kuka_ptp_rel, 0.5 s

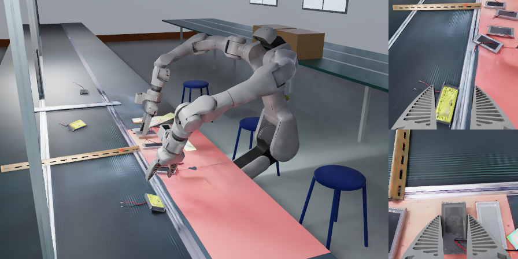R joints 34 -82 -121 -106 123 -45 -36, 514 -388 36, 33 0 -94, -3 -100 -1, 57. L joints -29 60 121 -66 -47 0 -62, 612 310 107, 20 -48 -85, -97 -22 -10, 85. Camera 965 1688 815, -32 -88 -34, -94 34 0

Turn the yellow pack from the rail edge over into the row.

R: PTP_REL {A1 -0.75, A2 0.25, A3 -0.19, A4 0.22, A5 -1.25, A6 0.66, A7 1.17}
R: GRIP(72.0)
L: PTP_REL {A1 -1.10, A2 1.82, A3 0.78, A4 -8.60, A5 17.70, A6 -2.38, A7 8.27}
L: GRIP(85.7)
